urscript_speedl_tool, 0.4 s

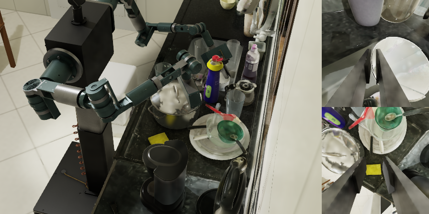R 124 1252 1307, 17 97 16, 30 11 -95, 27. L 342 1505 1783, 47 64 -61, -76 -7 -65, 7. Base. Head 0 52. Camera 1510, 0 70 72, 100 0 0

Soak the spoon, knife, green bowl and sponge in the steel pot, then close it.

speedl(in_tool([0.000, 0.000, 0.000, 0.00, 0.00, 0.00]), a=5) # right
rq_move(172) # right
speedl(in_tool([-0.013, -0.002, 0.010, 0.00, 0.00, 0.00]), a=5) # left
rq_move(252) # left
set_base([0.000, 0.000, 0.000])
set_head([0.00, 0.00])
